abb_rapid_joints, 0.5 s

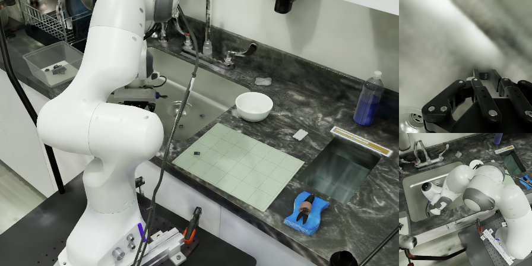R joints 23 44 13 -113 -14 147 10, 437 334 -131, -14 -7 -99, -57 82 3, 26. Camera -439 -544 830, 64 44 -63, 57 -82 1
MoveAbsJ [22.7,43.6,13.2,-113.4,-14.4,146.9,10.0], vmax, fine, tool0;
g_MoveTo 26.5;

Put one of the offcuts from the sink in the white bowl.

MoveAbsJ [21.2,38.7,14.0,-116.1,-13.2,144.8,9.2], vmax, fine, tool0;
g_MoveTo 0.2;
